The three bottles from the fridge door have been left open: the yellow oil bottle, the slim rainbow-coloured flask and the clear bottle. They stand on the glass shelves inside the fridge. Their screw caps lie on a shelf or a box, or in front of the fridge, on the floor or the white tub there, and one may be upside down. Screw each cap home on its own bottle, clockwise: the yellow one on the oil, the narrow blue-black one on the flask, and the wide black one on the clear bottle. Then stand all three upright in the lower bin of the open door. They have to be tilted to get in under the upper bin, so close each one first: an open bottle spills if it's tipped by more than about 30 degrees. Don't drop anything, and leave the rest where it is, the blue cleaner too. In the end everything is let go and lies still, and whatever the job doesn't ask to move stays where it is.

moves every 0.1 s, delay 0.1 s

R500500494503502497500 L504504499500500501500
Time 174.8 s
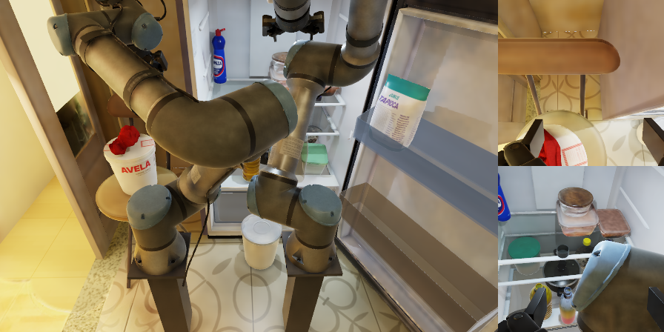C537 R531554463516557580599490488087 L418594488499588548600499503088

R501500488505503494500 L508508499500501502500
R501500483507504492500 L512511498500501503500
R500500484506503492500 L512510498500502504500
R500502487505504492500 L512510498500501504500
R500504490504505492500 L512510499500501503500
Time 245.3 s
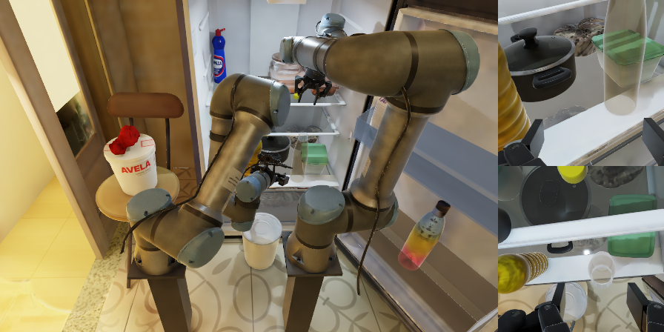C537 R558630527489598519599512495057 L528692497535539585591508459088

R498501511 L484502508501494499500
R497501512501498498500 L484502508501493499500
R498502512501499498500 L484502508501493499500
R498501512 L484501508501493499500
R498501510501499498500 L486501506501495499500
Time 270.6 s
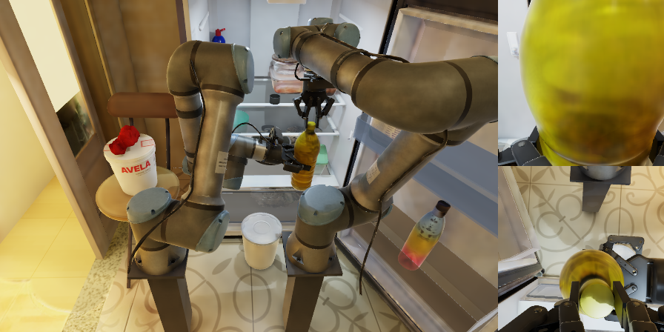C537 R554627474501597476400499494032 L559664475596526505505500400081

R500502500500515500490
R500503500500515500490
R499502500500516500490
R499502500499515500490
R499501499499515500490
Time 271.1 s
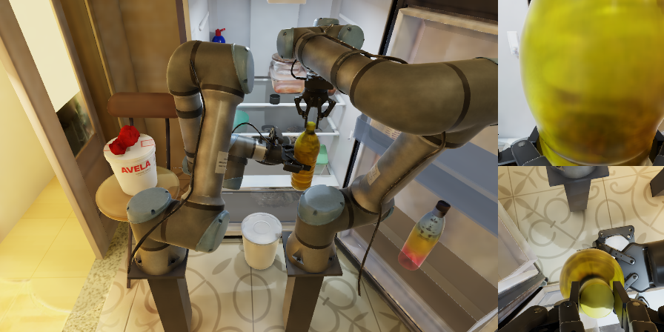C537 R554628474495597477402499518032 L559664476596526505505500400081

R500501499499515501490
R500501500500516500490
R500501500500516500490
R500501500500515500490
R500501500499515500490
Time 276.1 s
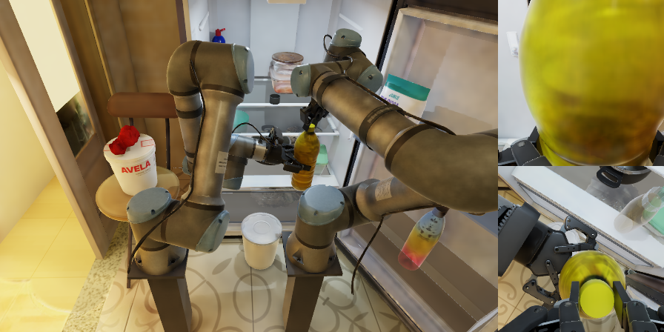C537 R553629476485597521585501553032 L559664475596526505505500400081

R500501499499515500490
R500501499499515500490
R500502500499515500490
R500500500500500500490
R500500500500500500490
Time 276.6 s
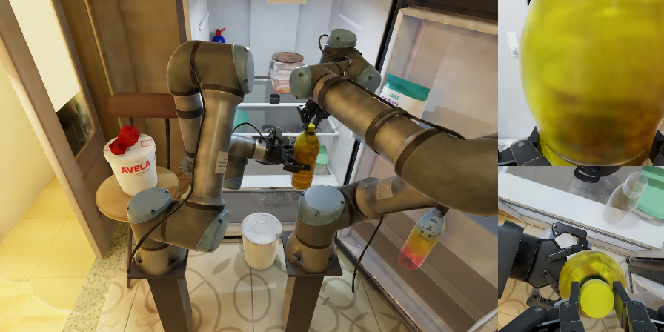C537 R553629477490597524594501535032 L559664476596526505505500400081

hold
R500500500500504500490
R500500500500503500490
R500501500500507500490
R500501500500510500490
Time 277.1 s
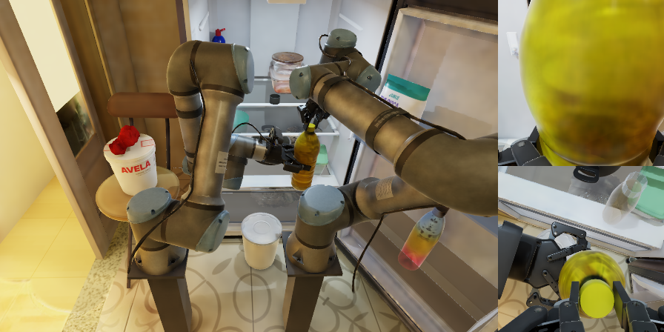C537 R554629477490597524594501533032 L559664475596526505505500400081

R500501500500510500490
R500501499499510500490
R500501499499510500490
R500500500500500500490
R500500500500500500490
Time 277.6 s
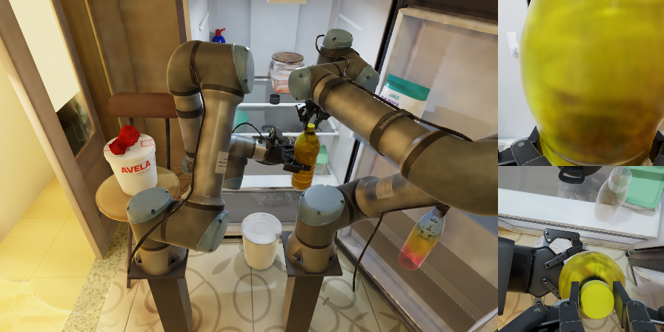C537 R554629477494597525598501520032 L559664475596526505505500400081

hold
R500500500500503500490
hold
hold
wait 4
R500500500500500500524
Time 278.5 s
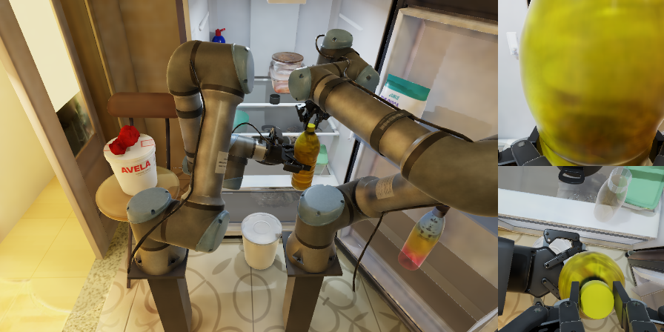C537 R554629477494597525598501521032 L559664475596526505505500400081

R500500500500500500524
R500500500500500500524
R500500500500500500517
R500500500500500500505
hold
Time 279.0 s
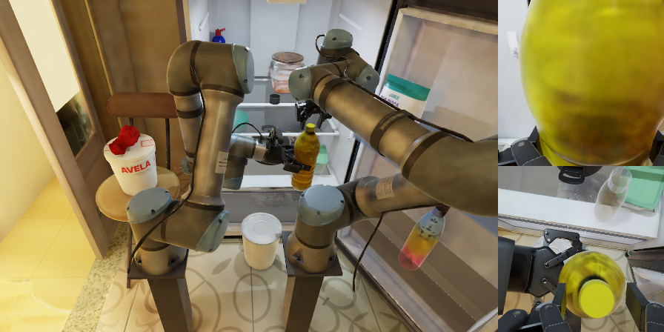C537 R554629477494597525598501521056 L559664475596526505505500400081

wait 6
R501494499 L501501499
R501489497 L502502499
R502483496501500501500 L502503498500501500490
R502484496 L502504498
R502483496501499501500 L502504497
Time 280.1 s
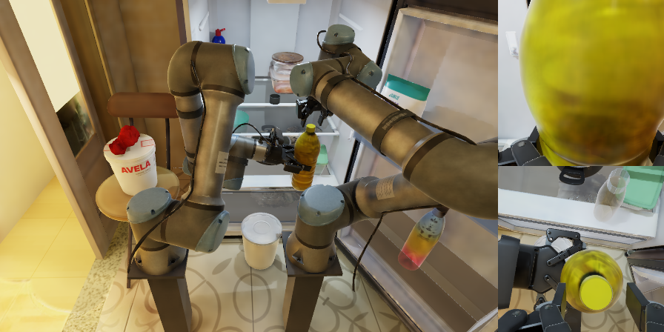C537 R554625475493596526598502521056 L560665475596526505505501400081

R502484496 L503504497
R502483496 L503503497499501501490
R502484497501500500500 L502503498
R503484496502499501500 L503504496
R504484496503499502500 L505506494500501500490
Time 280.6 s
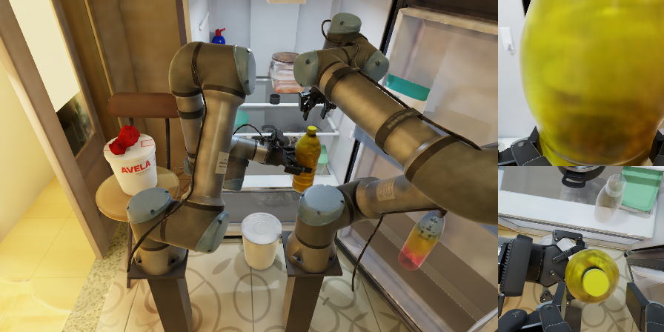C537 R555618474492596527597502522056 L560666474596527504504500400081

R504484495503498502500 L507508492
R504484495503498502500 L507508493500502501490
R504484495502498501500 L506508493
R505484495502499502500 L506508493500502501490
R504484495502499501500 L506508493500502500490
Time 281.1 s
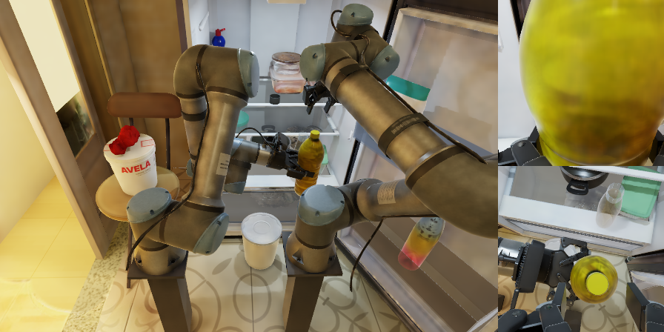C537 R557611472489595530597504525056 L563669471596527501501500400081

R504485495503498502500 L506508492
R505486494502497501500 L508505491502503500490
R507489492502497501500 L511501489503504499490
R508490490501497501500 L513498488505505499490
R507490490502497501500 L513497488505504498490
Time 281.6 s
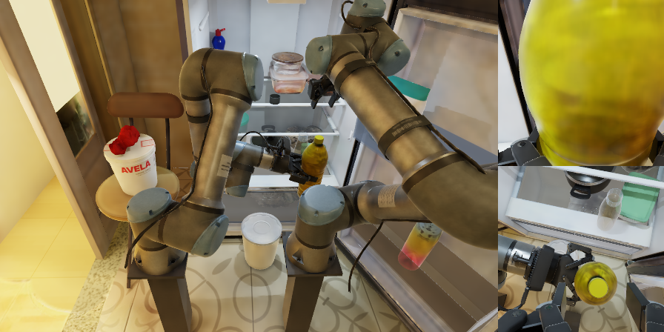C537 R559605468485593532595505529056 L567671467596526498497503400081

R507490491501497501500 L512497487505504498490
R506491492501497501500 L511498490504504498490
R506496493 L510495490504504498490
R505500493499498501500 L510492491505504498490
R505503494 L509489491506503497490
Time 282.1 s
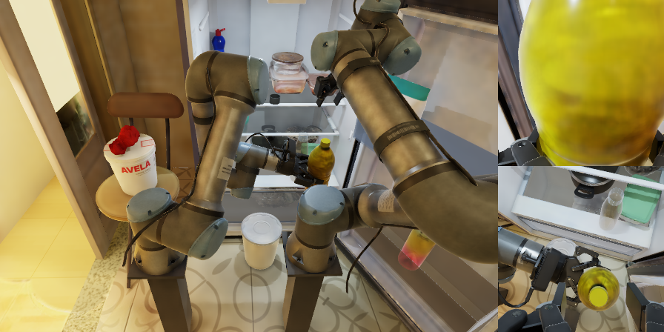C537 R562602465483593533594506533056 L572669462597524494491511401081

R505504493498498500500 L509487492507503497490
R505503494499498500500 L509487492507503497490
R505503494499497500500 L509490493506503498490
R505501495 L509491492506504497490
R505500494499498500500 L510491491506504497490
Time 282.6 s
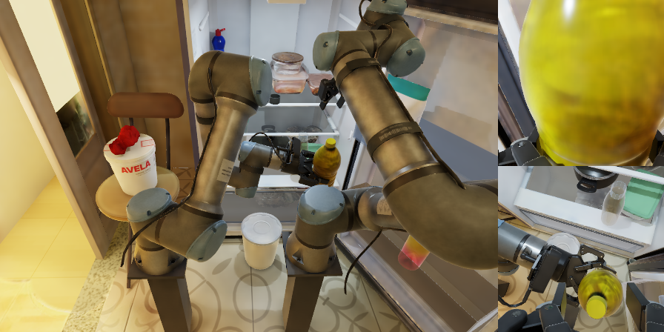C537 R564603462481593531593507537056 L576664459597521491487521403081

R506499493499498500500 L512491489507504496490
R506498492500497501500 L512493489507504497490
R506498492 L512493489507504497490
R504498495 L508495492505503498490
R504498494501498500500 L509495492505502498490
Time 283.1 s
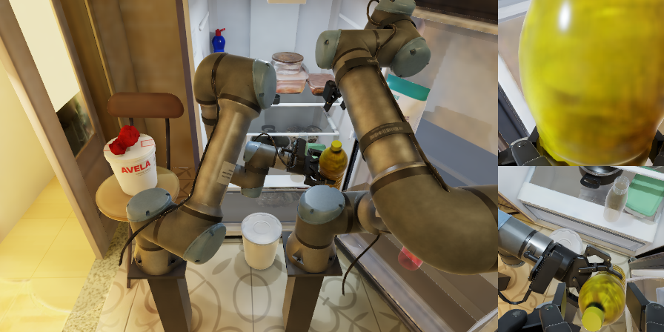C537 R566603459480593529592508539056 L581660455598517487482532407081

R505497493 L510496492505503497490
R506497491501497500500 L513496490507504497490
R506497492 L513496490507504497490
R506497492501497501500 L513496489507503497490
R505497494 L509498493505502498490
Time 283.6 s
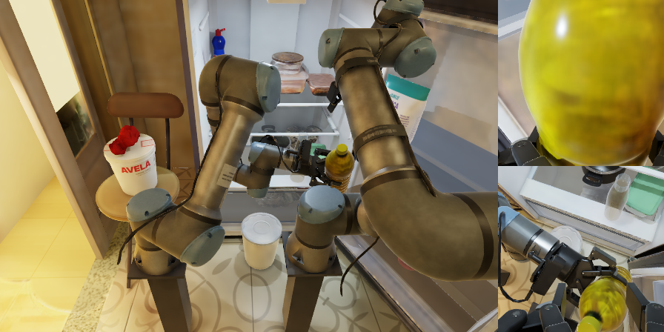C537 R568602456478593530590507543056 L585658451598514484480542412081

R505498494 L509499493505502497490
R504499494500499500500 L511499492506503497490
R506499492501498500500 L514497489507504496490
R506498491 L514498490507503497490
R506498491501498501500 L513498490507503497490
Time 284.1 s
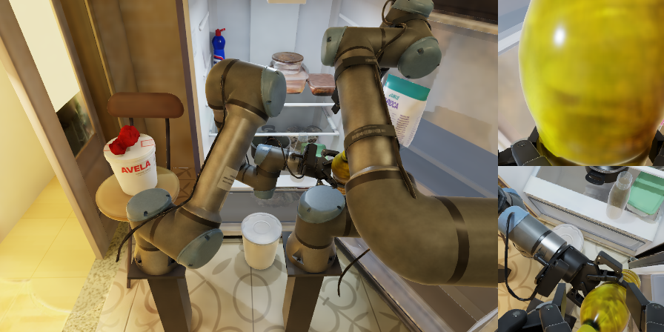C537 R570601452477592530589508546056 L590657447598511481478551417081

R504499494 L509499493505502498490
R504499495 L509500493504502498490
R504498494501499500500 L510502492504502497490
R505498492502498500500 L514503489505503497490
R505497491 L514503490505503497490
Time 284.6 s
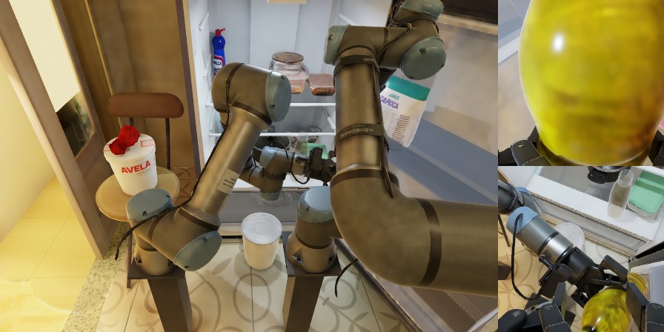C537 R572601449475592531588508548056 L595657444597508478477559422081

R506498491502499500500 L514502490505503497490
R506498491501499500500 L514503490505502497490
R505498493 L511502492504502498490
R504498494501499500500 L511504492503501498490
R504498494502499500500 L512505494502501498490
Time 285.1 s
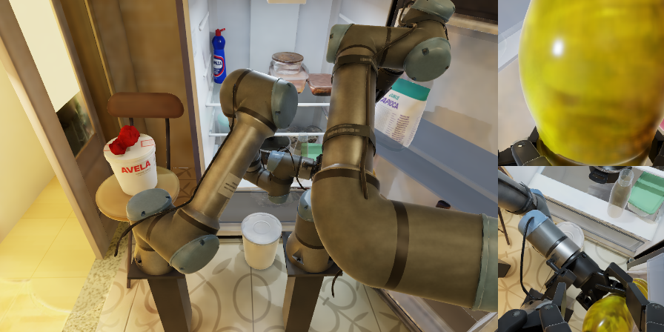C537 R574600446475591532587507549056 L600658440597506475477565428081

R505498492 L514507491502501498490
R505498491502499500500 L514506492502502499490
R505498491502499500500 L514506491502502499490
R505498492 L515506492502502499490
R505498492502499500500 L515506492502501498490
